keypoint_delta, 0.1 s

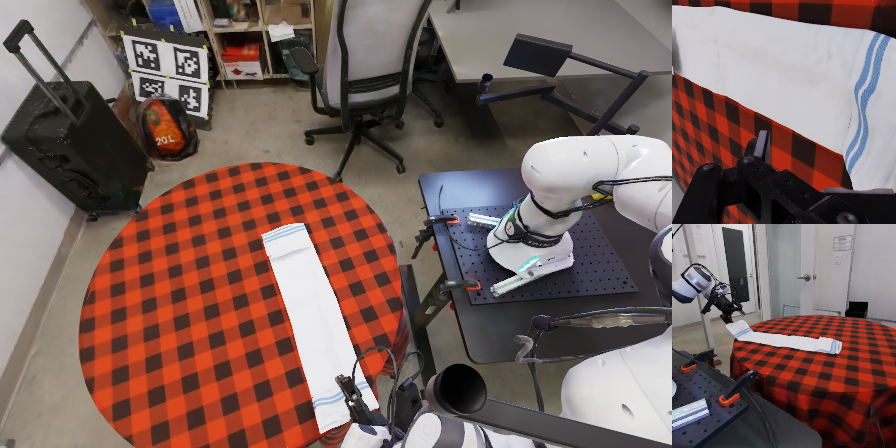R 18 814 69, -37 74 56, 28 67 -69, 87. Camera 896, 0 84 54, 100 0 0

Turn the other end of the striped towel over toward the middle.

R499502499500500501500499501
